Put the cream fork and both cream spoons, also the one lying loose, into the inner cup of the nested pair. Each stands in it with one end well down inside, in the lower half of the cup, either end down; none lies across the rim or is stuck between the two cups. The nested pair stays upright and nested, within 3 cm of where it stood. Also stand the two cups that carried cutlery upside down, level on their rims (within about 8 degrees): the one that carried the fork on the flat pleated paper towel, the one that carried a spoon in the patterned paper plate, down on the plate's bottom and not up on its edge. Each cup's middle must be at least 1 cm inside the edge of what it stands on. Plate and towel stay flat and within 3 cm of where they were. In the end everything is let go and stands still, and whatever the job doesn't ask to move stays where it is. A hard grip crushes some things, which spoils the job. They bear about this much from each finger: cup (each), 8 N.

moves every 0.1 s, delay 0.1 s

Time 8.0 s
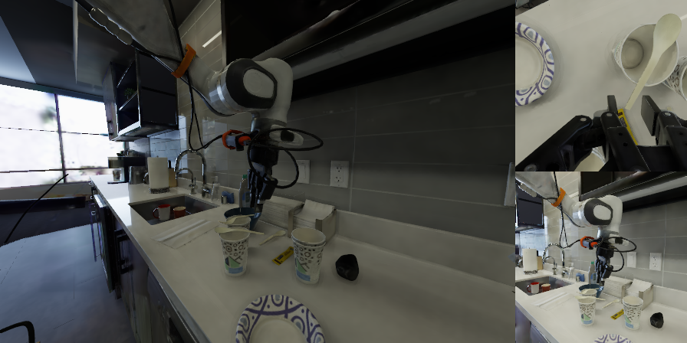C506 R500535358483599502462491592030e419437285

R513516516495517510500
R510513514495516509500
R509512512495516509500
R507507510496512507500
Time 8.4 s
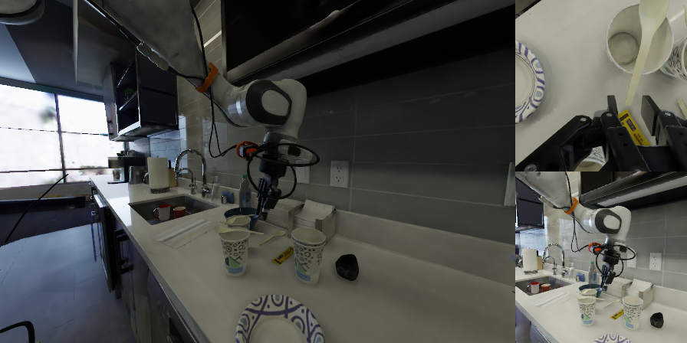C506 R503541363475597500478494597030e427441293

R506507508497511506500
R504506506497510506500
R503506505497509506500
R503505504497509506500
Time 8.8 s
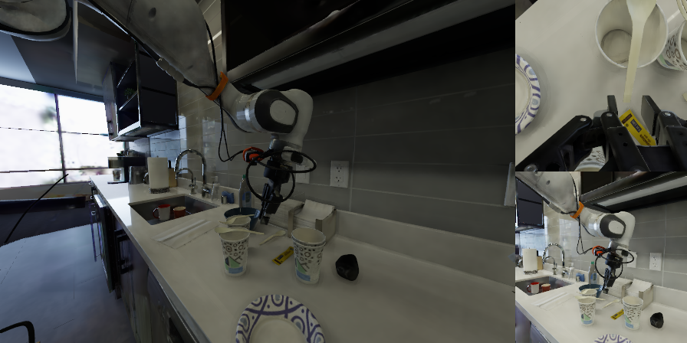C506 R505545365471596499488497599030e431443297

R503505504498508505500
R502505504498508505500
R502505504498508505500
R501502503498506504500
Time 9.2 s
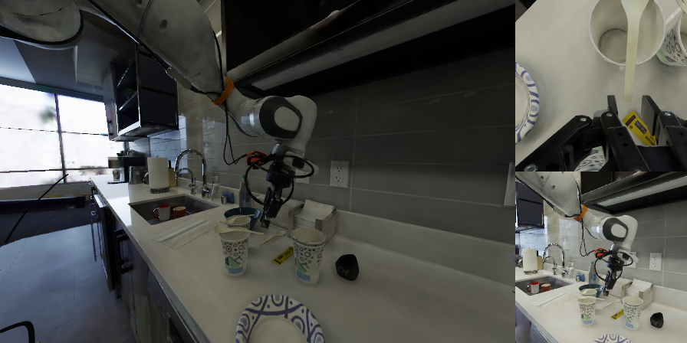C506 R505548365469595499494499600030e433444299

R501499503499505504500
R500497502499503503500
R500496502500503503500
R500495501500502503500
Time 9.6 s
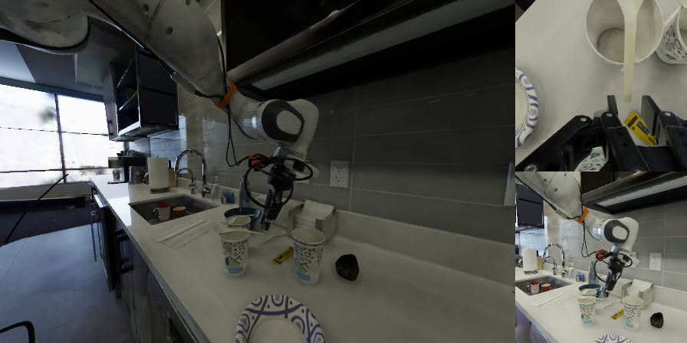C506 R506549366467595499497500600030e435445301

R500495501500502503500
R501496501
R501498501
hold
